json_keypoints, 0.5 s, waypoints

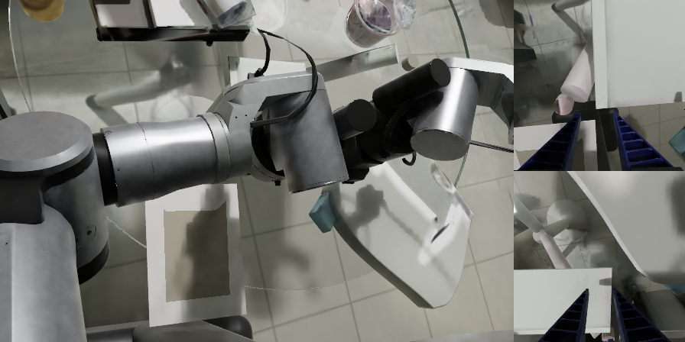R 312 -192 31, 0 8 -100, -100 -1 0, 34. L 299 -57 32, 12 -10 -99, -1 -99 10, 44. Camera 147 195 720, 19 -37 -91, -8 -93 36
{"right": {"points": [312.2, -201.3, 150.2, 339.0, -191.5, 30.6, 285.5, -192.1, 30.5]}, "left": {"points": [284.2, -44.6, 150.5, 298.8, -88.7, 35.3, 299.4, -24.7, 28.9]}}

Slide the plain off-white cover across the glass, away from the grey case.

{"right": {"points": [328.8, -221.4, 148.1, 356.1, -213.1, 28.4, 301.6, -213.2, 28.4]}, "left": {"points": [302.0, -57.5, 149.1, 318.7, -98.5, 33.2, 318.6, -35.7, 28.1]}}
